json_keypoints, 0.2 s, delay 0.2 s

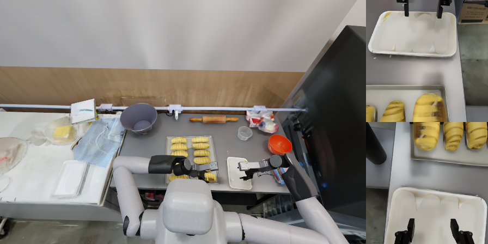R 292 -315 95, 10 43 -90, 99 6 14, 54. L 276 -109 44, 10 -57 -81, -99 -7 -7, 55. Camera -60 29 1018, 62 2 -78, 3 -100 0
{"right": {"points": [279.2, -366.4, 203.0, 255.1, -317.2, 90.0, 328.0, -312.8, 100.5]}, "left": {"points": [264.0, -39.6, 141.9, 238.6, -111.4, 42.0, 312.9, -105.8, 46.9]}}

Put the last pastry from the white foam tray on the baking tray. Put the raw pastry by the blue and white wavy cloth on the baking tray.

{"right": {"points": [278.8, -366.2, 203.1, 255.2, -317.1, 90.1, 327.6, -312.8, 100.6]}, "left": {"points": [268.5, -37.7, 131.6, 236.0, -108.8, 30.2, 325.1, -102.2, 36.5]}}
